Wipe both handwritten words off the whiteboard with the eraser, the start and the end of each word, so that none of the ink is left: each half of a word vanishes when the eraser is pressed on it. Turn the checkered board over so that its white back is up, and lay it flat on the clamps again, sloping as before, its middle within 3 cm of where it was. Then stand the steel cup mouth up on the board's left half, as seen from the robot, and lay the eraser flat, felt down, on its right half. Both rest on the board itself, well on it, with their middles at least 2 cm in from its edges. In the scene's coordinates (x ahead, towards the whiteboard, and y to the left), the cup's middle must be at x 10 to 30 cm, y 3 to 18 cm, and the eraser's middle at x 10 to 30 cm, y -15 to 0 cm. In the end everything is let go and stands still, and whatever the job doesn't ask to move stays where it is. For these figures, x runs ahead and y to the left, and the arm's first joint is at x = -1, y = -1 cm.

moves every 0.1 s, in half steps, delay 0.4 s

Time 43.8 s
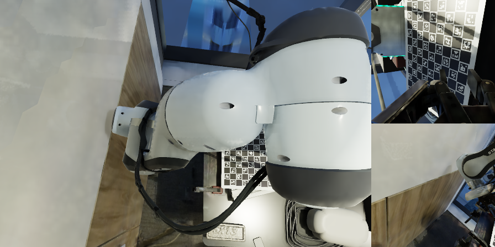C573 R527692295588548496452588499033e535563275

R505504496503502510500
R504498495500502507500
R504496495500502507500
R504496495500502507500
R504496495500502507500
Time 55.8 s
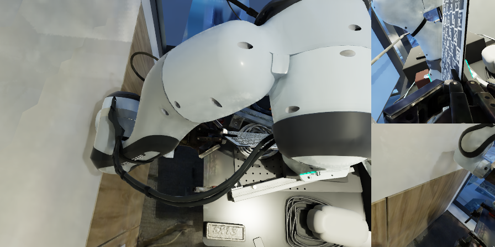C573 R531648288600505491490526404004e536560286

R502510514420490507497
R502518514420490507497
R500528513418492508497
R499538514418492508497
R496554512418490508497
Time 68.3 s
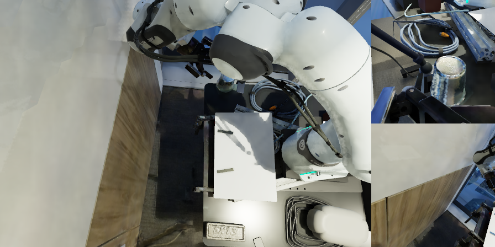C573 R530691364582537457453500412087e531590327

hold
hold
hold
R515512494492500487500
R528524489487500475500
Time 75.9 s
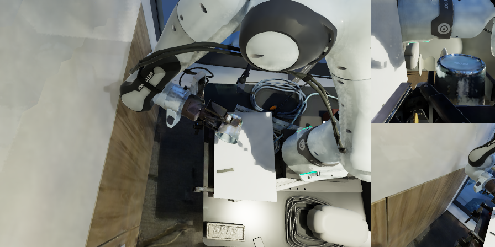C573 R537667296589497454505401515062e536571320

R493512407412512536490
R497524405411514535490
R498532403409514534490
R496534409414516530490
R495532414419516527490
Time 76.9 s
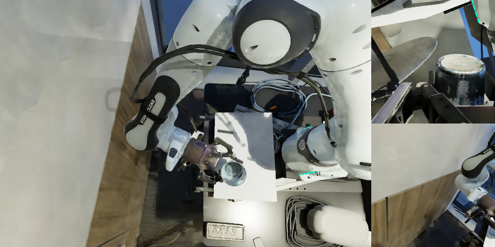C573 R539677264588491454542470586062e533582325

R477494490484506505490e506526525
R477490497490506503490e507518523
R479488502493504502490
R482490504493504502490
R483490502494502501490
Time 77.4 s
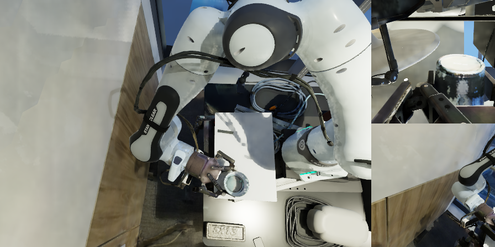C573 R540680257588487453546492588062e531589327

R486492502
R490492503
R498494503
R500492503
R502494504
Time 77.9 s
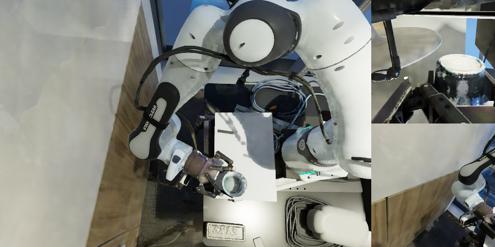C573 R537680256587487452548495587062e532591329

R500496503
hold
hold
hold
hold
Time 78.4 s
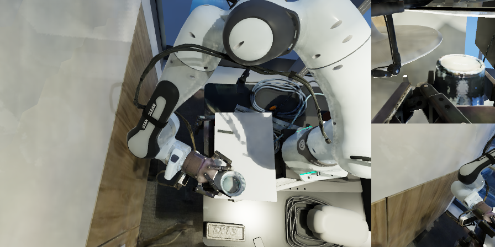C573 R537679257587486452548496588062e532592330

R501520498
R501536498
R501546498
R501542496
R501544496
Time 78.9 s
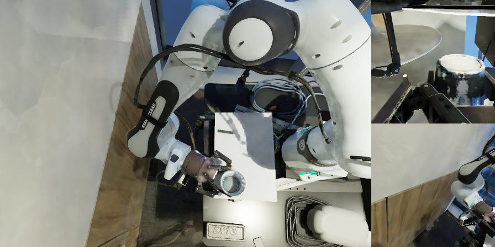C573 R537679257587486452548496588062e532593330

R498542496
R498540496e494526501
R498536496e496522502
R499534494
R498532493
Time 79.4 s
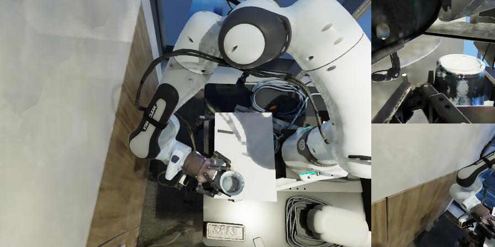C573 R537684257587484453547496588062e531597330

R498532493
R498530493505502504490
R498526493505502504490
R499522494505502504490
R499518494
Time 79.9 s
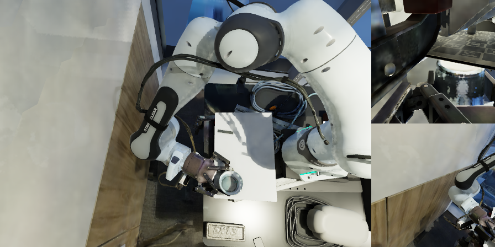C573 R537688257587484453547496588062e531601331

R500516493
R500516493
R502514494
R502510497
R504504498
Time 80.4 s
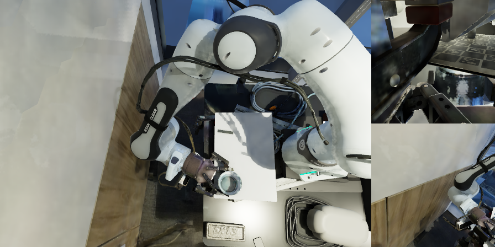C573 R537690257587485453547495588062e530603331

hold
hold
hold
hold
R502500501499502502527
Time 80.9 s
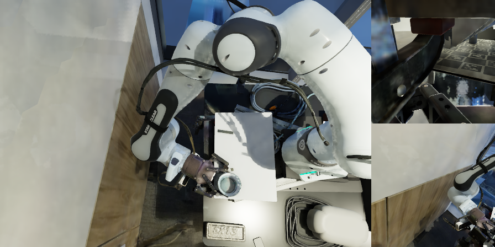C573 R537691257587486453547494588062e530603330

R502500501499502502527
R502500501499502502527
R502498501499502502520
R500496500497500500511
R500494500
R498494499
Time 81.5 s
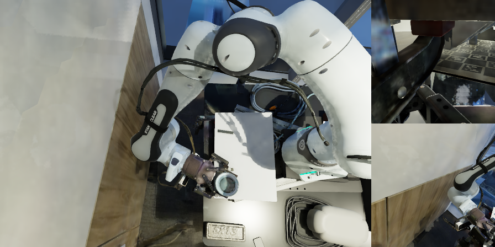C573 R537692257587487452547494588078e530603330

R498494499
R498494499
R498494499
R498494499
R498496499
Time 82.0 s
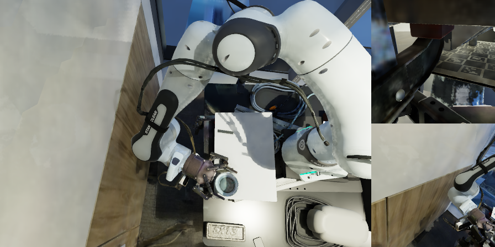C573 R537692257587487452548495588088e530603330

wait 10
R491494506
R486488509
R470476517
R455466523
R448446529
R444432531
R462408521510504500500
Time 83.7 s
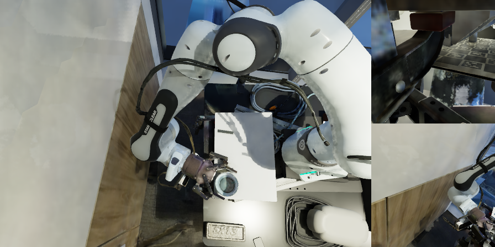C573 R536689258587486453547496588088e530601330

R480392513516506499500
R494408501538512496500
R506432495560520493500
R511460488582526492500
R512482484596532492500
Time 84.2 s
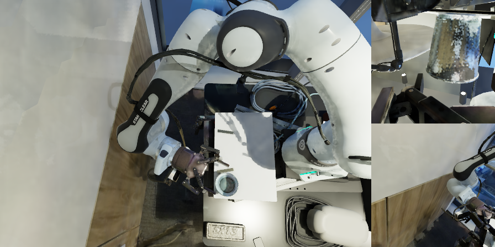C573 R527675261586487451548495587088e533592329

R514492485603534493500
R512498487606534492500
R513498490608534494500
R512500491608534494500
R510502490609536495500
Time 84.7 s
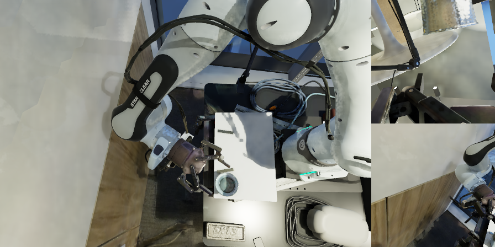C573 R525667258579504439557460572088e541572326

R509502492609536495500
R508502493609536495500
R505500496608536496500
R502502494608538496500
R499504492605538497500
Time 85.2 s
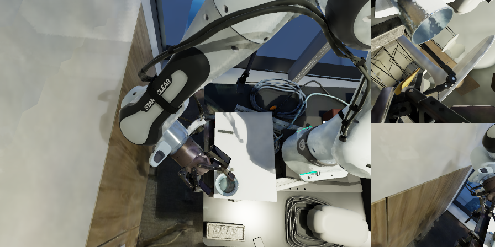C573 R525665255569538438562425524088e555549311

R494512481602542497500
R492522474600544498500
R489538462598550499500
R484550448596554500500
R480564430592560502493
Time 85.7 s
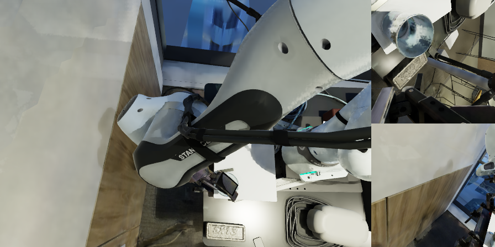C573 R525663249561569461555428458088e569537291

R474572415586564502493
R475586411578566504492
R473594407568564504500
R478600423552556501500
R482604441538550499500
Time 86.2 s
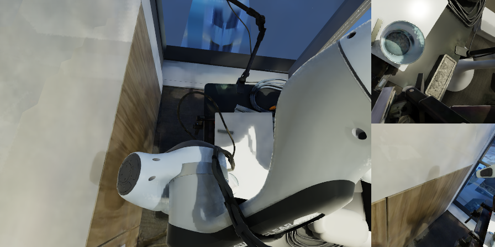C573 R525669239554583485535462415081e571536284

R485600464527540498500
R487594478518534499500
R488578483513526500500e434544491
R488562486510520500500
R486542489508514503500
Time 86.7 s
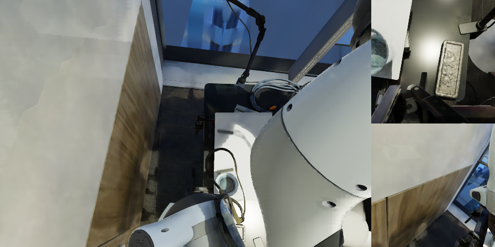C573 R526683225550586498507494400079e559542281

R483528490506510505500
R480520493505508504500
R481516496505506504500
R482516497505506504500
R484516498503506502500
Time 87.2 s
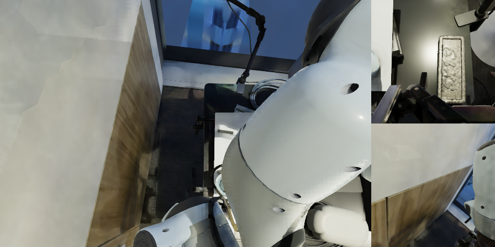C573 R527691224552586497497498400079e552546280

R487516498
R491514498
R494510498
R497504498
hold
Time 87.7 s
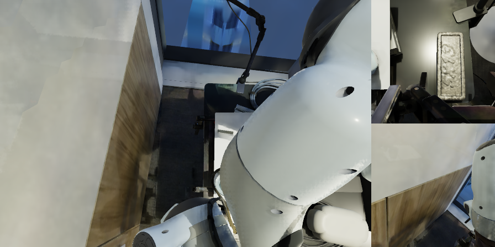C573 R525692223551586497495500400079e551547280

hold
R502496501
R503496502
R503496502
R503496502
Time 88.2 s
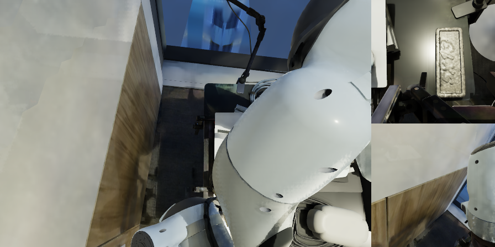C573 R524694223551586497494500400079e548549280

R503496502
R503496502
R503496502
R514518501
R527540501
R527540501
R530550500
R526554499
R520548500
R518546499
R516542499
R513538500
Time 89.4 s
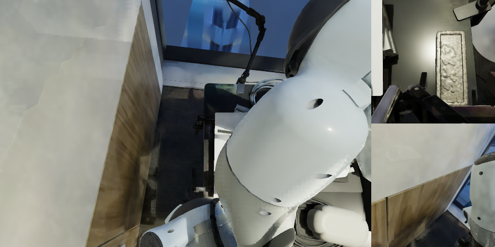C573 R528699223550586497495500400079e547550279

R510530500
R510528500
R510526500
R510528500
R512530501
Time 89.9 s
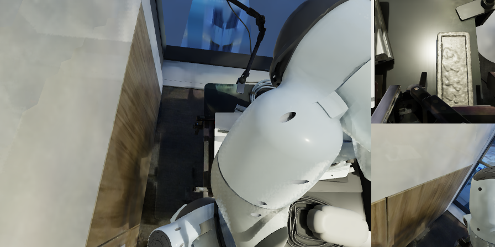C573 R531704223550586497495500400079e544552279

R510530500
R507524500
R506520499
R503516500
R502514501
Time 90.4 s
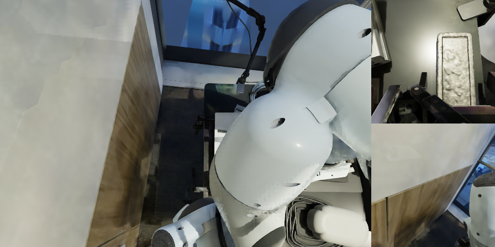C573 R533707223550586497495500400079e543554278

R502512501
R502512501
R502512501
R503508500
R501504498
R500502500
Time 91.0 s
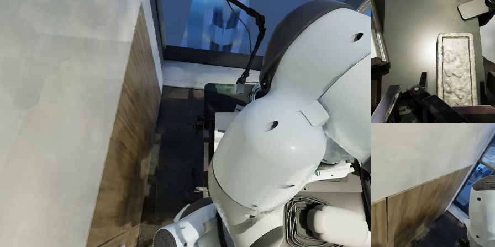C573 R533708223550586497494500400079e542555278

hold
hold
hold
R498498499502500501460
R498498499502500501460
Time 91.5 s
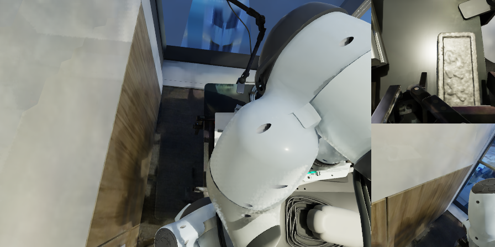C573 R533710223551586497494500400079e541556278

R498498499502500501460
R497498500500500500460
R497498500500500500460
R497498500500500500460
R499498502500500500460
R499498502500500500460
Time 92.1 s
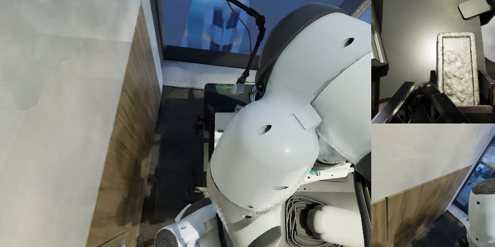C573 R533710222550586497494501400049e541556278

R499498502500500500460
hold
hold
hold
hold
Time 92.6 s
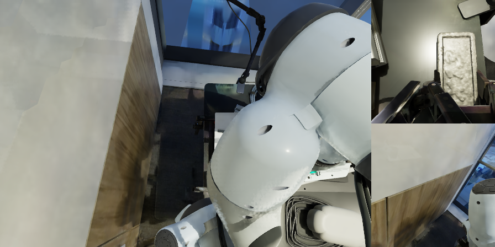C573 R533710222550586497494501400048e543554278

R496452502
R493406502
R492362504
R496334505
R503332525498504499490
R513340545498508499490
R526362578500516497490
R537380601500520497490
R541406609500526497490
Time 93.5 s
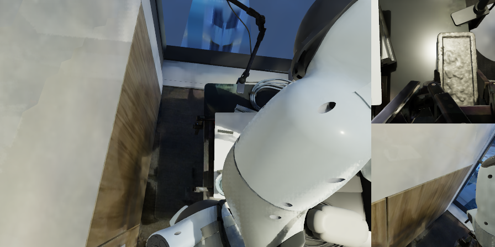C573 R529691222550587497492501400048e555546279

R542428607501528498490
R538448589501526498490
R539466585500532497490
R539476585500538497490
R533486565498530496490
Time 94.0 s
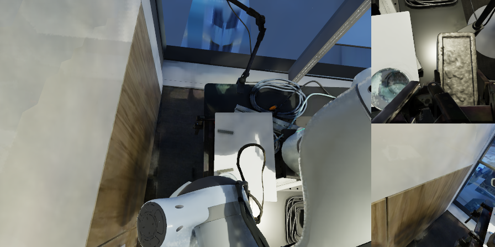C573 R531668238550586491476503403048e580534280

R532492570498534496490
R534494571498540496490
R530496553496532495490
R531496561498538496490
R531498566499542494490
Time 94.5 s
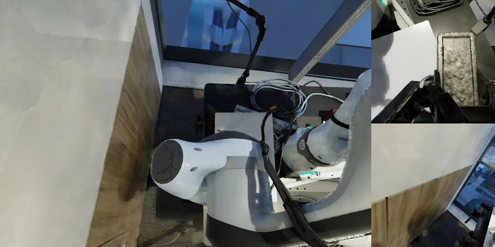C573 R534665253547586483456506410047e594532278

R533502575499550494490e544502495
R536504582500556493490
R535510579502558494490
R535514577502558494490
R534520574504558495490
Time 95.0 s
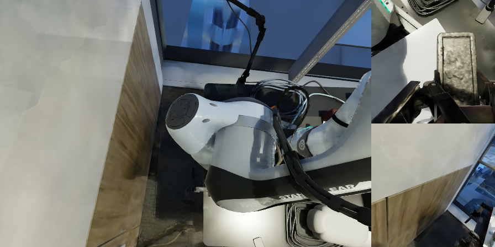C573 R537666265544586474438508422047e599532278

R532528574504558498490
R530534573504560498490
R530538570505560496490
R529542567505560496490
R529544565505558496490
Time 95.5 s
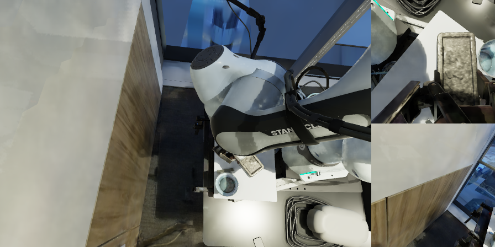C573 R542668281536585461416511448047e603532279

R529546565504558495490
R529548562504556495490
R525558547501544496490
R521562528500530497490
R516560512498520496490
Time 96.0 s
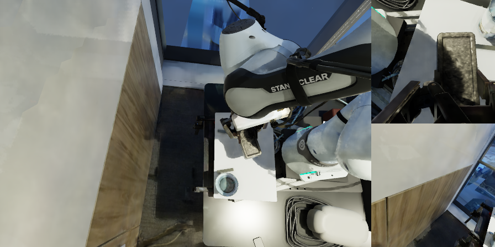C573 R547675296520586454402514484047e602532281

R510556503497512498490
R508550499497508498490
R507544498496506499490
R505538496
R505534496
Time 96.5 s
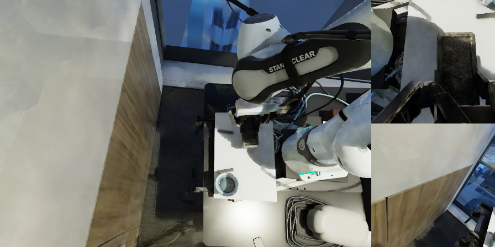C573 R550683302514587453401516500047e597531286

R505532496
R505530496
R505530496
R504524498
R502518497
